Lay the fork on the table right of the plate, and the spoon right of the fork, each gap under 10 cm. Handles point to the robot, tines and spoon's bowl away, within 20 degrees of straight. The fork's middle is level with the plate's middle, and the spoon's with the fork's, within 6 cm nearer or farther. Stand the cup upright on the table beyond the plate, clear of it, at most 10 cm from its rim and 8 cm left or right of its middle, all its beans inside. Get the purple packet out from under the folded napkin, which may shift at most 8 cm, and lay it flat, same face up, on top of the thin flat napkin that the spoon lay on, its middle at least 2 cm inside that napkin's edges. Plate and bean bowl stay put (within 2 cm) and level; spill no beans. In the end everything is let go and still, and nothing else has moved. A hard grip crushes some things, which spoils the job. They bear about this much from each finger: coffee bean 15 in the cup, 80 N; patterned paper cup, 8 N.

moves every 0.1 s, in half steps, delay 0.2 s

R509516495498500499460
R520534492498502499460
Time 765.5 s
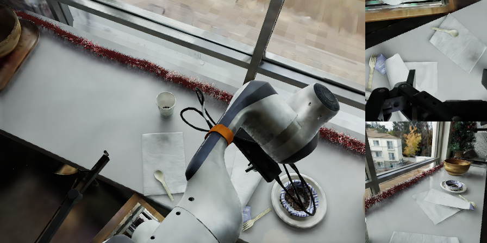C563 R538709325464593496435478572088e482646241

R546578482495504496460
R573616473494506493462
R588644464494508490472
R595656459491508491482
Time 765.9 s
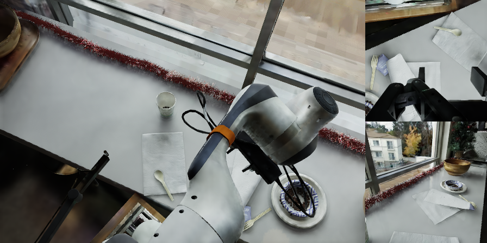C563 R540712324464593495435479573064e483646242

R596662457491508491492
R598662458491506491500
R598662458491506491500
R599660459491506491500
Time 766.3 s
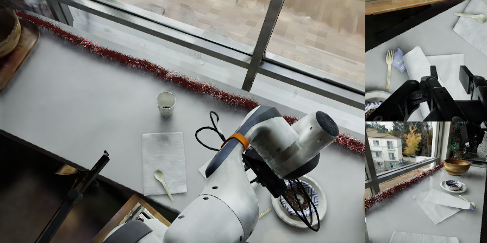C563 R554737318468594492439486578036e488644248

R599660459491506491500
R599658459489506490500
R594662460490504493500
R589668462490504493500
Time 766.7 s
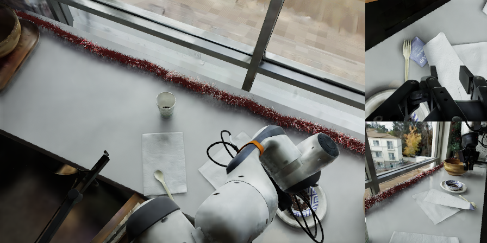C563 R567761312472595489443493582036e499644258

R576666470492502494500
R566664474493500497500
R551640482
R543620489
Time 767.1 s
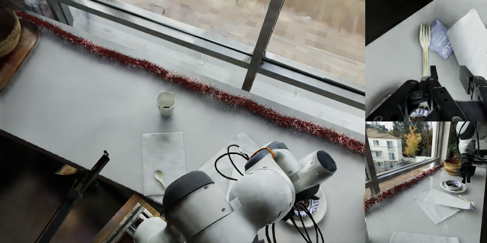C563 R578786307475596485446498584036e514647270

R534584498
R530556503
R524528505
R522510506
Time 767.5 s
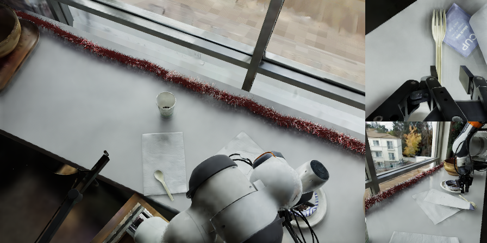C563 R581803305475595482445501584036e526653280

R517502506
R515498505505500498500
R514500504
R512500503
